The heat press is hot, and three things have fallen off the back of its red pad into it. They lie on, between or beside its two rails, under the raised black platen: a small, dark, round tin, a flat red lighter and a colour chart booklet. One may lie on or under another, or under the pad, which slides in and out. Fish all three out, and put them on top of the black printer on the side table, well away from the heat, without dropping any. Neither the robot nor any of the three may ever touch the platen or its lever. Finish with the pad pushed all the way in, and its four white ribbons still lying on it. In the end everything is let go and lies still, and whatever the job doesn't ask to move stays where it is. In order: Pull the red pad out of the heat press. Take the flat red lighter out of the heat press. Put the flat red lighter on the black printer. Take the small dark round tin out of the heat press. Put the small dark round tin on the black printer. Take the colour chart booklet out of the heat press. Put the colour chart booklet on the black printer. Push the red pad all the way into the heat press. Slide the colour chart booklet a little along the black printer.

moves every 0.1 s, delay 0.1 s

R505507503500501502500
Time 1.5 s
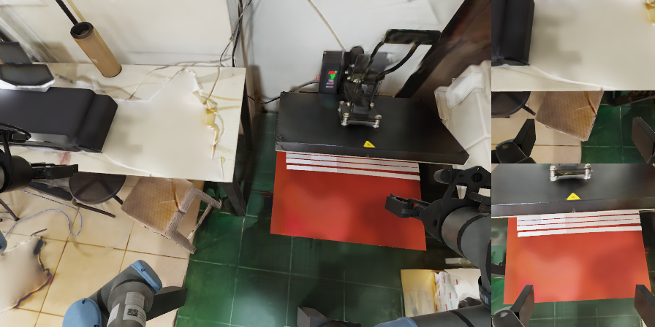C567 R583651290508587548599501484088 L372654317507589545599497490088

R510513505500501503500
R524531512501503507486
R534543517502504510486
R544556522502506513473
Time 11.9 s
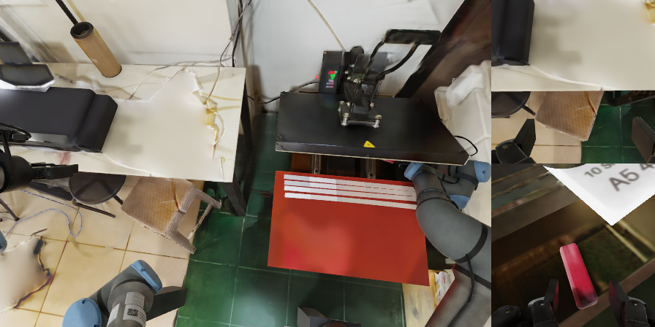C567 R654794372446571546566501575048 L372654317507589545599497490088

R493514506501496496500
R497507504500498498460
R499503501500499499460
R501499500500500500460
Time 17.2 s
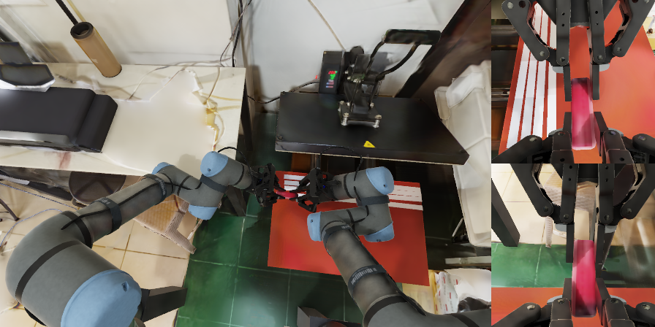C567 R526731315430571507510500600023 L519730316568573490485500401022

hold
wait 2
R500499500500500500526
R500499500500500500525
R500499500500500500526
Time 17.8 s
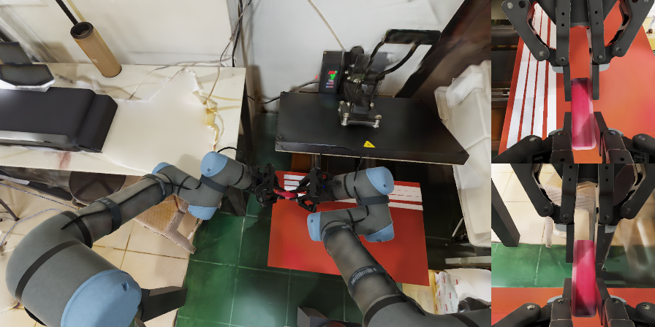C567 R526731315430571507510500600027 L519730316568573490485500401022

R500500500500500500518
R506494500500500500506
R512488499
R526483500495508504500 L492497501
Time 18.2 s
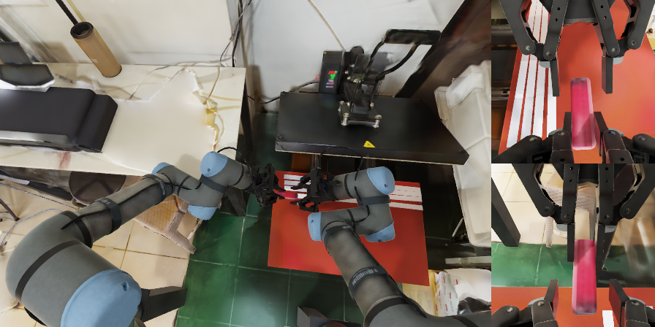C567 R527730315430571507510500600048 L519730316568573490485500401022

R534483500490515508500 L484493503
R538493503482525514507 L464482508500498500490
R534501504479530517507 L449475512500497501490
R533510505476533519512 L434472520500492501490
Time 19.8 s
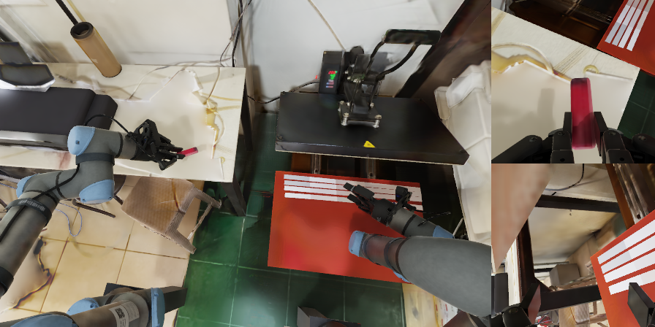C567 R575736322438543566532590472081 L430702348557579523540498408022

R538516520479532523505 L425480526501485501490
R540520532481531526500 L424482525501485501490
R542521538483531528500 L423483524501485501490
R544525549486531530500 L422484523501484501490
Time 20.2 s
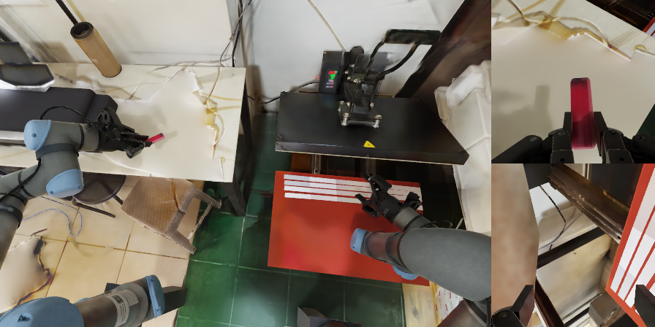C567 R589741330454545576487582444087 L402696357550579534557499418022

R545526554488530531500 L422485522501484500490
R546528558489530532500 L422487521501484500490
R546528558488530532500 L422488521501485500490
R545526558488530531500 L421489520502485500490
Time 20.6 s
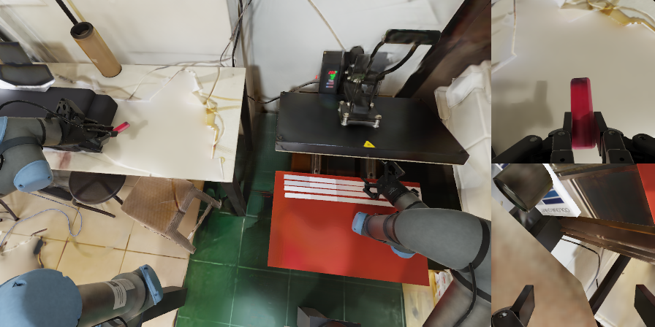C567 R606750350468542585437557448087 L373691365542579545573500431022

R543526558489528531500 L420489520502484500490
R539522554490526529500 L420490518502484500490
R536519551490523528500 L421491518502484499490
R525512538492516521500 L420493516502484499490
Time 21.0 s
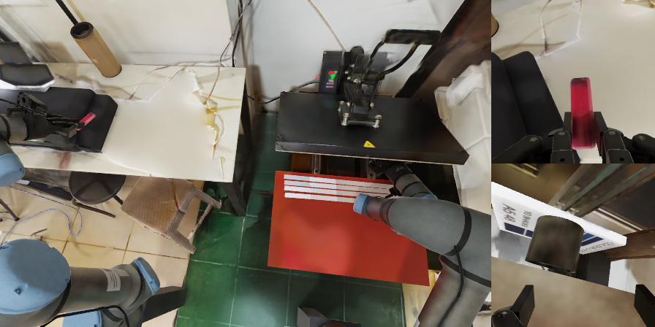C567 R622758371482545588407520471087 L344687372532578554585502447022

R517509527495511515500 L420493516503484499490
R507505512498505507500 L419494516503484499490
R503503505499502503500 L419494515503485499490
R499502500 L419494515503485499490
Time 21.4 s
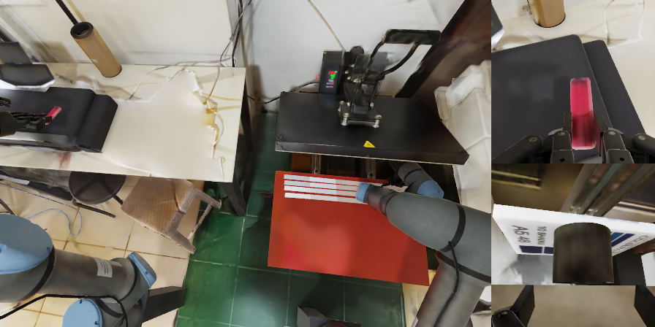C567 R628761381486547587402502483087 L314685377521576562594502465022

L419494515503485499490
L419495515503484499490
L419495515503484499490
L419495515503484499490
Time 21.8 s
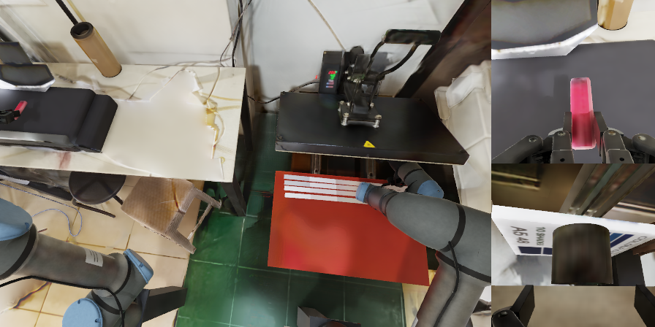C567 R628761381485547587402502482087 L284683382509573567599501485022

L419496515503484499490
L431503513502487499490
L443510511502490499490
L464523508501494499490
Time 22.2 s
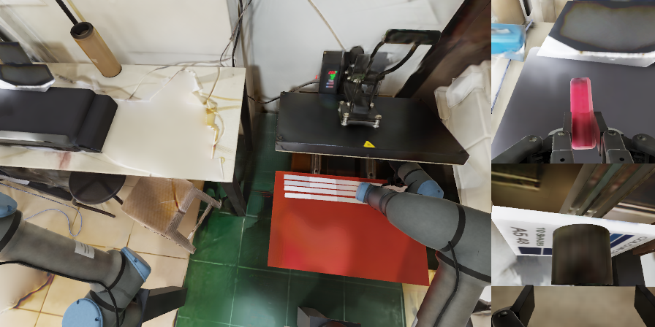C567 R628761381485547587402502482087 L257683387498571570600500503022

L475532507501497500490
L487532505
L491528504
L496515502
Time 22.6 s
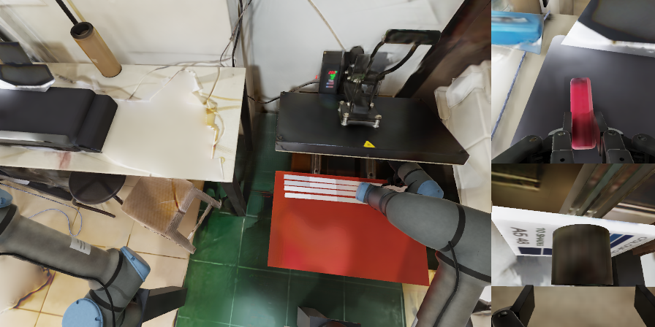C567 R628761381485548587402502482087 L248694390495571571600500507022

L499507501
hold
hold
hold
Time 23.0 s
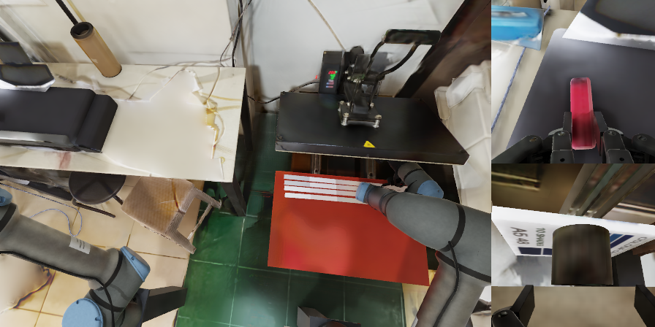C567 R628761381485548587402502482087 L247697390495571571600500507022

hold
R498504508500502500500 L500499501500500500526
R496508517500504500500 L500499501500500500526
R494511526500505500500 L500499500500500500526
R495513528500504500500 L500500500500500500518
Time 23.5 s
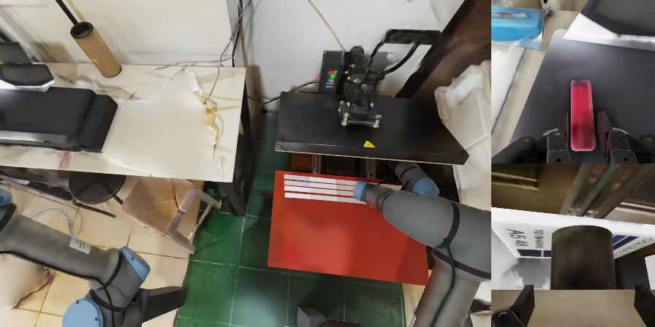C567 R627763384488548587401502485087 L247696390495570571600500507036

R496513525 L500491496500500500506
R497512521 L501483492
R498506511500499500460 L501466483
R499502505500500500460 L501455478
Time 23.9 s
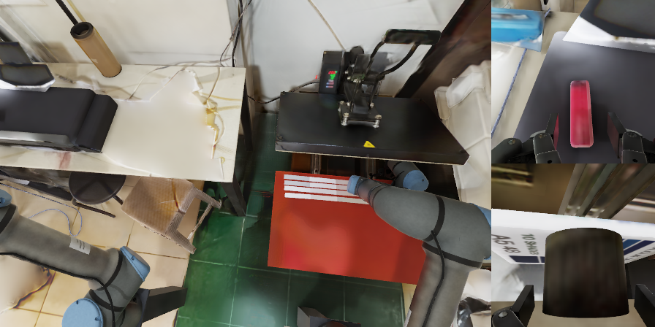C567 R626767393490548587401502488087 L247693388495571571600500507048

R499500500500500500460 L501458479
R501499500500500500460 L501468485
R500499500500500500460 L500484492
R500499500500500500460 L499492496
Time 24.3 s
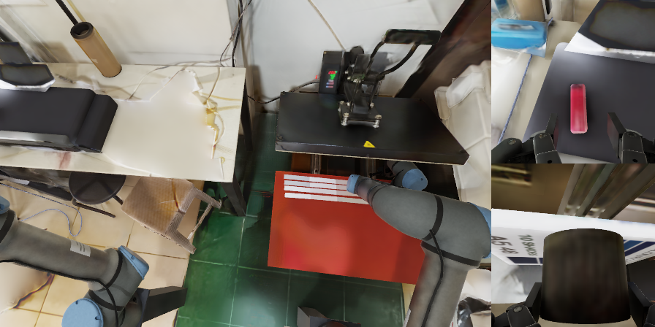C567 R626768394490548587401502487074 L248680382495571571600500507048

R500499500 L499498500
L500498500
L500498500
hold
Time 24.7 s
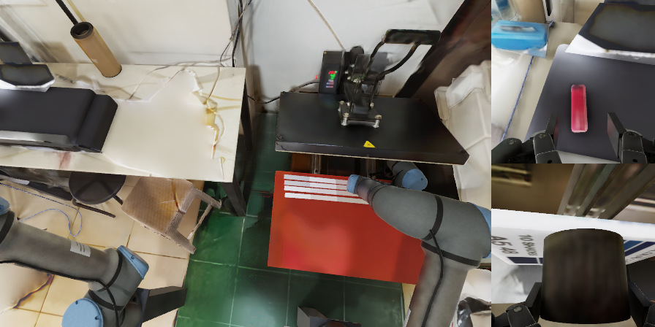C567 R626768394490548587401502488074 L248679381495570571600500507048

hold
R499494494 L509500499
R499489488 L518501498
R485488475500494500490 L542503497501501499506
R472492467499488500490 L559505496501502499506
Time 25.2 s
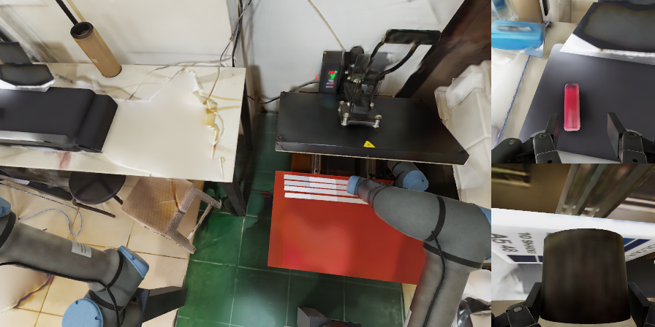C567 R625766391489548587401502487074 L252679381495570571600500507048

R453497456498481500490 L576506495501503499510
R446499451498479500490 L580507494501503500505
R440498447498477499490 L582507494502503500510
R439495448498477499490 L582507494502503500506
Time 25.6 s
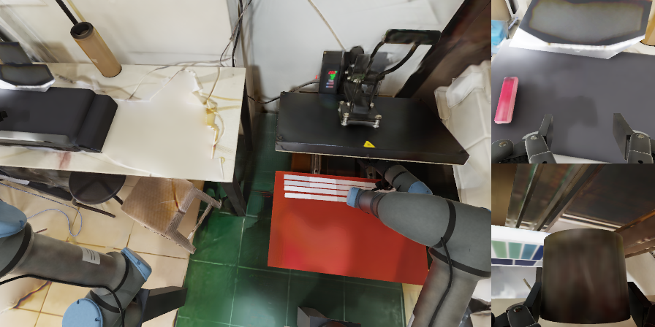C567 R608765374470550581406501465074 L279681379498569572600499503058

R438488451498477499490 L581507494502503499510
R437482453498478500490 L582507493502503499505
R437473458498479499490 L581508492502504499509
R437469460499480499490 L581508491502505499506
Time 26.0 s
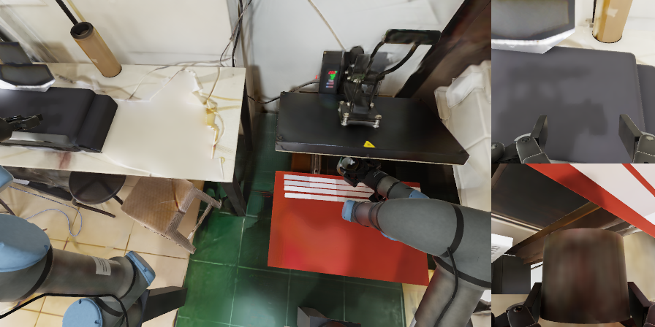C567 R585761356449553567420500440074 L309684377502567574600498499068

R438464463499481498490 L581509490502506499510
R439464463499481499490 L581510488502507499506
R438462465500480499490 L580511486503509499509
R438463465500479500490 L580511484503510498505
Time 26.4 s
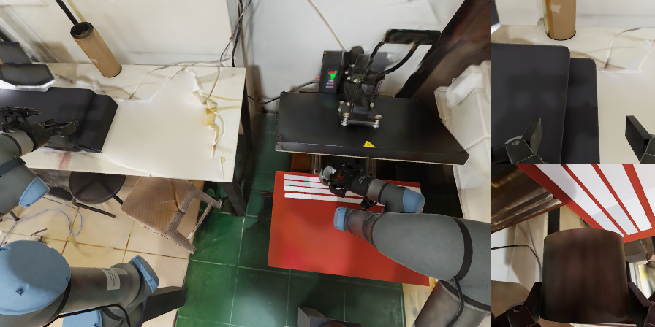C567 R562749342435555552438499422074 L339687373509565575600497491079

R436462466501477501490 L581511482503511497509
R437462467501476503490 L580512481503512497505
R436461468502475504490 L579513479503513497500
R436461469502474505490 L579514478504514497500
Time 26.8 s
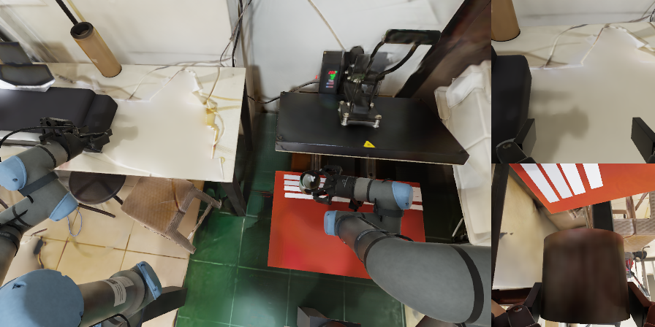C567 R539735329421553531463499407074 L368692366522562576597494476087

R439463471502475505490 L578514476504515497500
R443465473502476505490 L578515475504516497500
R458474481502483503490 L577515473504518497500
R471482488501488502490 L577516472504519497500
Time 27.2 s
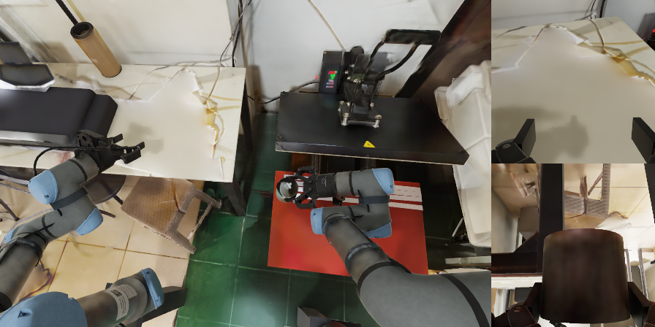C567 R517722318413548506493499400074 L397697358539557573590493458087

R488492496501495501490 L576517470505520496500
R495495498 L576518469505520496500
L575518467505520496500
L575518467504521496500
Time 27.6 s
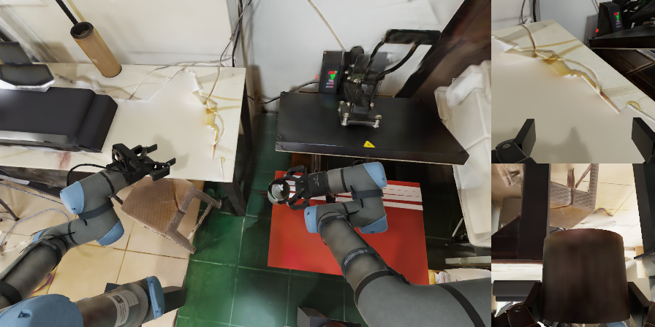C567 R512719316412547499501500400074 L425702347559550564576492436087

L574518466504522496500
L574519466504522496500
L574519465505522496500
L574519466505522496500
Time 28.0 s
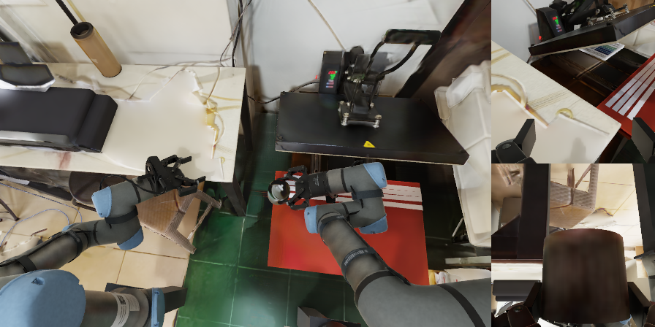C567 R512719316412547500501500400074 L453709335577543548555493417087

L574518466505522496500
L574518466505522496500
L570517467504520496500
L567517469504519496500
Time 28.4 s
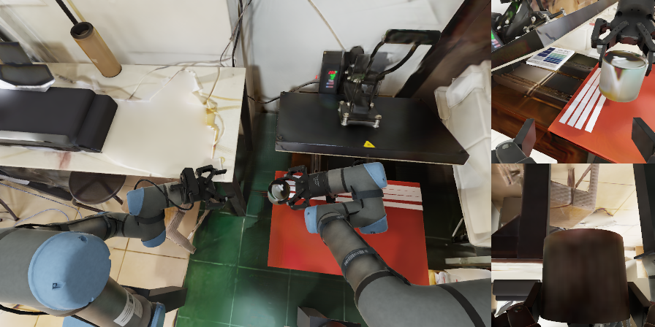C567 R512719316412547500501500400074 L480715322589536527530497405087

L549513477503514497500
L534509484502510498500
L514504493501504500500
L506502497
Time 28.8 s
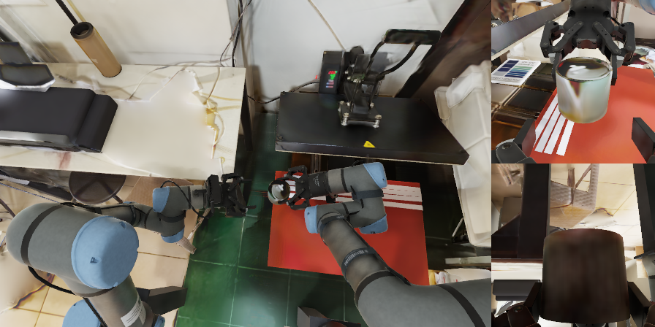C567 R512719316412547500501500400074 L497719314594533513513500401087

hold
hold
hold
L507503500
L514505501
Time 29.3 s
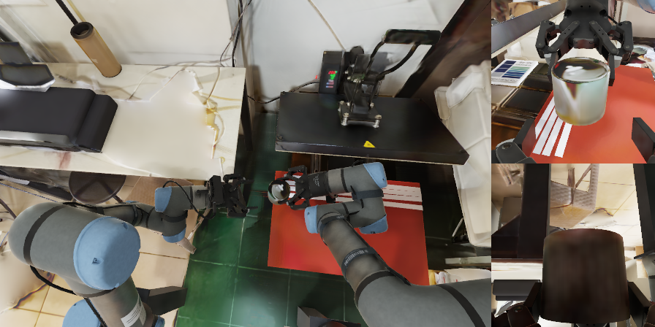C567 R512719316412547500501500400074 L498719314594533512513500401087

L527509503499500501500
L535511504
L537512504
L533512504500500501500
